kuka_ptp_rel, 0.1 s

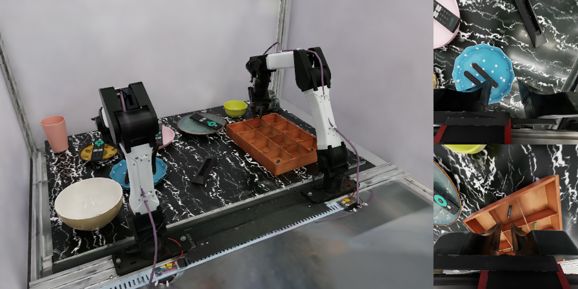R joints 1 122 104 -53 5 22, 462 -301 89, 34 -9 -94, -37 -93 -5, 22. L joints 2 87 53 -38 42 63, 297 226 82, 25 -66 -70, -93 -37 2, 62. Camera -633 421 705, 78 -37 -51, -44 -90 0

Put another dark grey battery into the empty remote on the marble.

R: PTP_REL {A1 0.10, A2 0.26, A3 -0.16, A4 0.19, A5 0.44, A6 0.85}
R: GRIP(21.6)
L: GRIP(62.2)
